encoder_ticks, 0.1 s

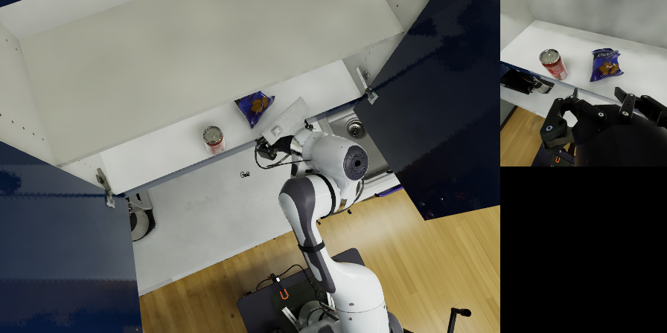R joints -3 -6 -6 -83 22 114 145, 639 -24 740, 62 25 -74, 36 -93 0, 87. Camera 340 166 1683, 23 -10 -97, -40 -92 0
2015,1982,1981,1104,2295,3344,3698,87

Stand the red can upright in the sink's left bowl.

2047,1957,2032,1077,2254,3288,3714,87
